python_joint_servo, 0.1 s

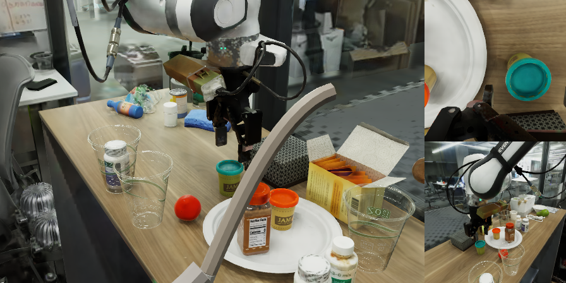R joints 5 31 11 -106 -9 136 19, 625 177 88, 2 1 -100, -1 100 1, 67. Camera 204 -490 472, 45 79 -42, 87 -50 0
arm.servo_j([0.093, 0.536, 0.195, -1.847, -0.152, 2.375, 0.338])
arm.gripper.move(0.067)

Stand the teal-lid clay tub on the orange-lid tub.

arm.servo_j([0.107, 0.550, 0.193, -1.815, -0.152, 2.336, 0.356])
arm.gripper.move(0.066)
